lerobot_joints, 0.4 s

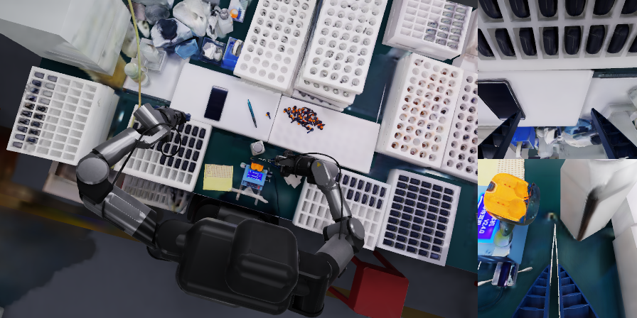R joints -34 -41 44 -71 82 -59 1, 341 -73 2, -6 70 -71, 100 9 0, 9. L joints -69 90 -88 -101 -100 -40 54, 428 399 140, 34 0 -94, 0 100 0, 89. Camera 245 76 1287, 5 1 -100, 27 -96 1
{"right_j1.pos": -34.3, "right_j2.pos": -41.2, "right_j3.pos": 43.5, "right_j4.pos": -71.2, "right_j5.pos": 81.9, "right_j6.pos": -58.6, "right_j7.pos": 1.4, "right_grip.pos": 9, "left_j1.pos": -69.3, "left_j2.pos": 90.0, "left_j3.pos": -87.5, "left_j4.pos": -101.0, "left_j5.pos": -100.1, "left_j6.pos": -39.6, "left_j7.pos": 53.8, "left_grip.pos": 88}

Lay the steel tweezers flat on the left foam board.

{"right_j1.pos": -30.8, "right_j2.pos": -50.5, "right_j3.pos": 38.9, "right_j4.pos": -83.0, "right_j5.pos": 81.2, "right_j6.pos": -54.9, "right_j7.pos": 13.7, "right_grip.pos": 3, "left_j1.pos": -69.3, "left_j2.pos": 90.0, "left_j3.pos": -87.5, "left_j4.pos": -101.0, "left_j5.pos": -100.1, "left_j6.pos": -39.6, "left_j7.pos": 53.8, "left_grip.pos": 89}
